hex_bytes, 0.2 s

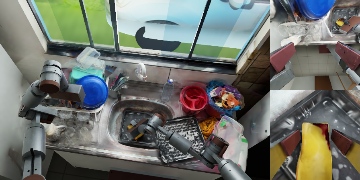R -11 1370 514, -32 87 38, 77 0 63, 65. L -302 939 472, 0 100 0, 99 0 -16, 84. Camera 1299, 0 86 51, 100 0 0

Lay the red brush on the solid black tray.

83A7F8797800800800371800800800800800800000
